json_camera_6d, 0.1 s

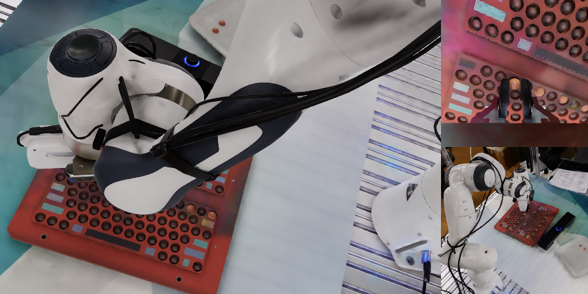R -201 49 733, -18 47 87, 97 -4 22, 14. Camera 733, 18 -47 -87
{"arm": {"position": [-0.201, 0.049, 0.733], "rotation": [-0.135, -0.884, 0.449, 0.974, -0.036, 0.222], "gripper": 0.014}}

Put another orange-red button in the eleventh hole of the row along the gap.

{"arm": {"position": [-0.201, 0.049, 0.733], "rotation": [-0.135, -0.883, 0.449, 0.974, -0.036, 0.222], "gripper": 0.012}}
